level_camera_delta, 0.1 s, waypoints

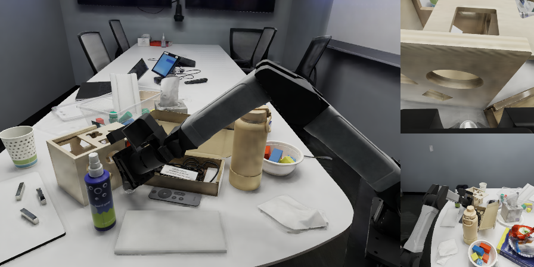R -183 441 561, -68 61 42, 52 0 85, 23. Camera 458, 1 44 90, 100 -3 0

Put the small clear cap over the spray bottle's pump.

R506478498500501500494
